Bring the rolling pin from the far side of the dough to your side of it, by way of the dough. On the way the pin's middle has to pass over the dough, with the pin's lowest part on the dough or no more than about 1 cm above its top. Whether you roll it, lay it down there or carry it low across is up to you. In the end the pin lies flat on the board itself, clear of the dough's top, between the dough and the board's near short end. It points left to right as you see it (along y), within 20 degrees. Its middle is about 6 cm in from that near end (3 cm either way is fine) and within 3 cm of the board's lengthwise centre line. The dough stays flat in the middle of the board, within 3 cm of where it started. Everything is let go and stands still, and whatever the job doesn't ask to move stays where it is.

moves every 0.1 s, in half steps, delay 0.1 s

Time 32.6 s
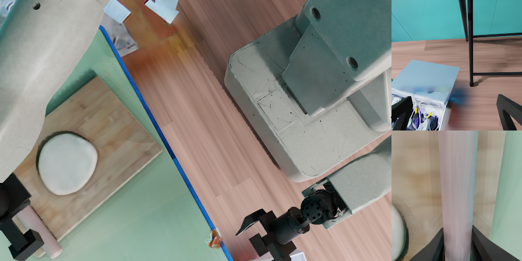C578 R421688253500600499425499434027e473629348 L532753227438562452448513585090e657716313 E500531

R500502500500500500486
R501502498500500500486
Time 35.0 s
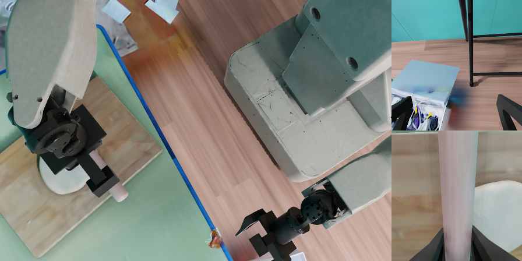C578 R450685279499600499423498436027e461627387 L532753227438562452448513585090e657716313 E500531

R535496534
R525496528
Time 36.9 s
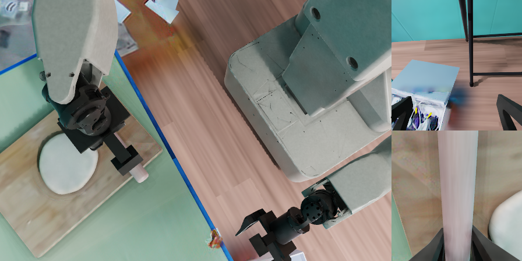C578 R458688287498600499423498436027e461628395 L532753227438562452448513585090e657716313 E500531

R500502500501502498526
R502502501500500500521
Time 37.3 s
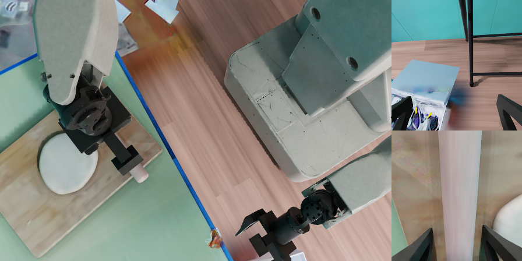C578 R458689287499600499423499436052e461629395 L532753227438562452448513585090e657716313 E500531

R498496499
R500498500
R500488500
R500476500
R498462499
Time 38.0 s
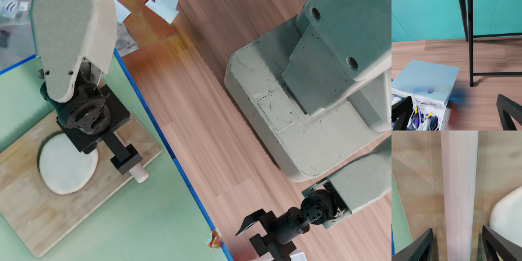C578 R458684287499600500423499436052e460625395 L532753227438562452448513585090e657716313 E500531

R490426508500500500510
R485426509499500502519
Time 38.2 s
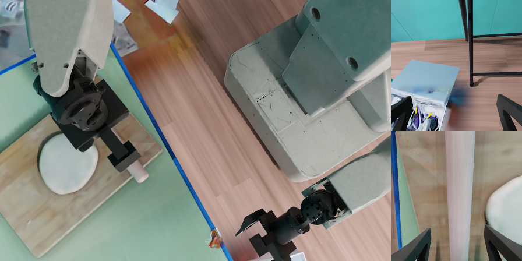C578 R458678288499600501423500436061e460622396 L532753227438562452448513585090e657716313 E500531

R484430511497500501514
R488448511497500501513
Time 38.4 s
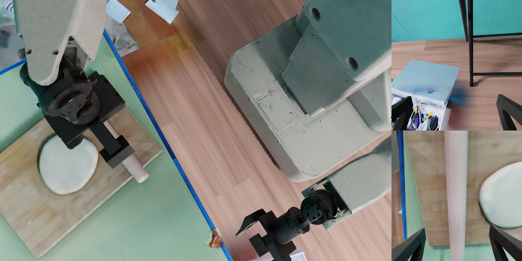C578 R457671289499600500423499436074e460618397 L532753227438562452448513585090e657716313 E500531

R488460511499500502506e501460513
R495480508e500470507
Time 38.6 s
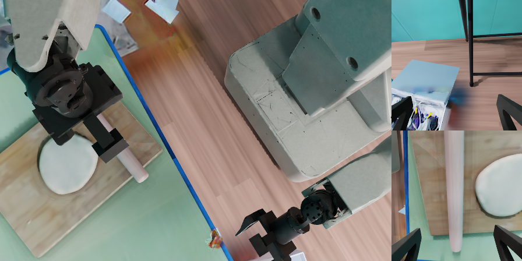C578 R456667290500600499423499437079e460615398 L532753227438562452448513585090e657716313 E500531

R496488502
R498492496
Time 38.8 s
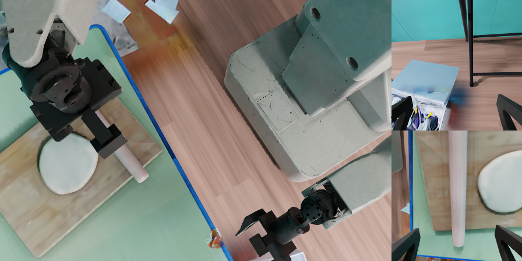C578 R456665291499600500423499437079e460613399 L532753227438562452448513585090e657716313 E500531

hold
hold
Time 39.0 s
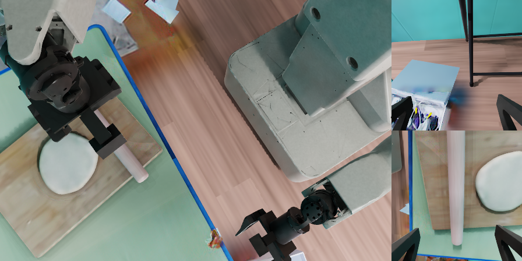C578 R456665290499600499423499437079e460613399 L532753227438562452448513585090e657716313 E500531

hold
hold
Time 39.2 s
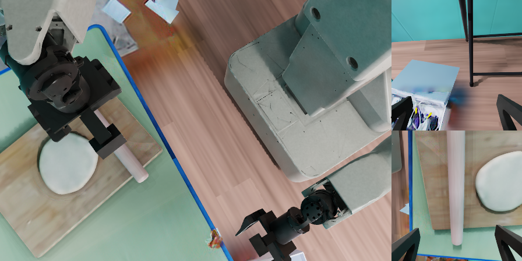C578 R456665290499600499423499436079e460613399 L532753227438562452448513585090e657716313 E500531

hold
hold
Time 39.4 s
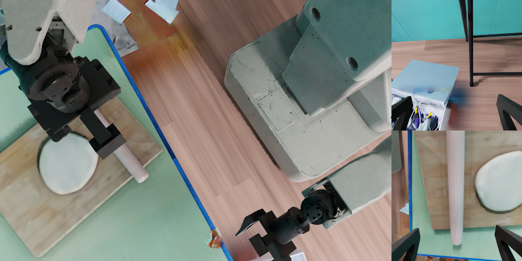C578 R456665290499600499423499436079e460613399 L532753227438562452448513585090e657716313 E500531

hold
hold
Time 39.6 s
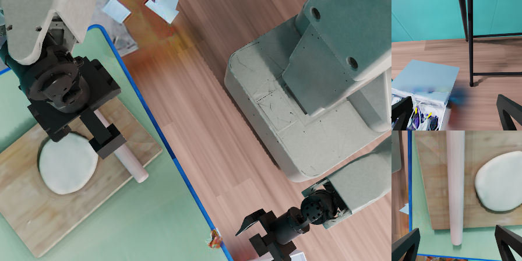C578 R456665290499600499423499436079e460613399 L532753227438562452448513585090e657716313 E500531

hold
hold
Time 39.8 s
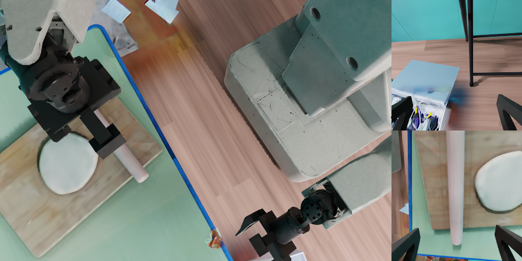C578 R456665290499600499423499436079e460613399 L532753227438562452448513585090e657716313 E500531

hold
hold
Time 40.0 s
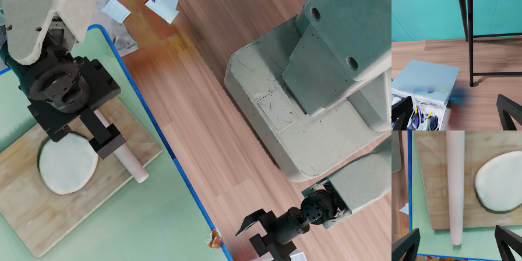C578 R456665290499600499423499436079e460613399 L532753227438562452448513585090e657716313 E500531

done
